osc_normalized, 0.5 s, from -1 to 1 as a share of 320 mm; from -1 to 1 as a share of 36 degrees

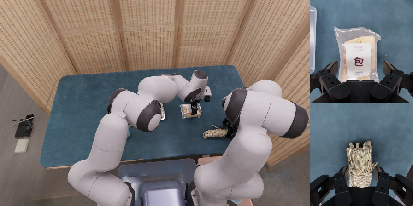R 338 -398 30, -3 33 -94, -100 -8 0, 47. L 502 -215 61, -1 0 -100, -100 -5 1, 85. Camera -139 25 1130, 54 0 -84, -2 -100 -1

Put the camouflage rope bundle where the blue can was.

[-0.001, -0.002, -0.005, 0.000, 0.000, 0.000, 0.82, 0.001, -0.001, 0.001, 0.000, 0.000, 0.000, -1.00]
